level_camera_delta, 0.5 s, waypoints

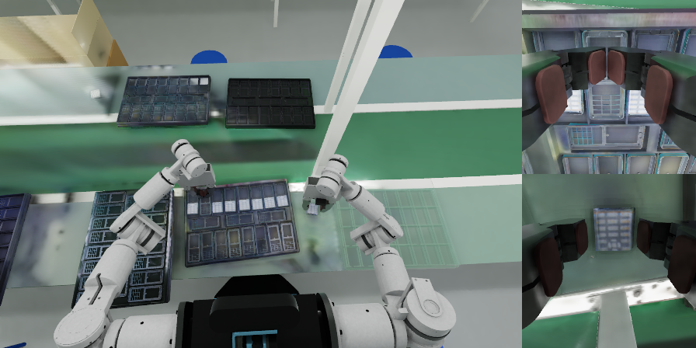R 268 1249 453, 0 100 0, -99 0 17, 67. L -267 1263 521, 1 100 1, 100 -1 8, 15. Camera 1288, 1 89 45, 100 -1 0

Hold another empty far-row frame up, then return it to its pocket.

R500500500501499500499 L497512499499499501499
